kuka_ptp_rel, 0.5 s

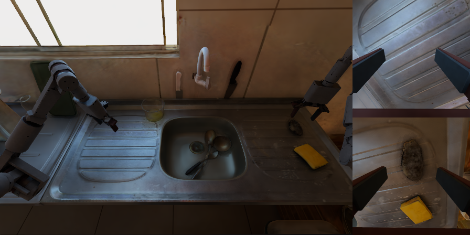R joints 157 -64 -83 -50 4 119 -10, 662 -583 72, 0 1 -100, -24 -97 -1, 78. L joints -127 -73 126 -114 -38 119 -22, 591 298 103, 18 -9 -98, -48 -88 -1, 78. Torso joints 626. Base. Head 0 46. Camera 113 0 648, 70 1 -72, 0 -100 -1

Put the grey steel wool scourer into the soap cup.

R: PTP_REL {A1 1.79, A2 0.36, A3 -2.37, A4 6.92, A5 1.39, A6 -5.28, A7 -10.23}
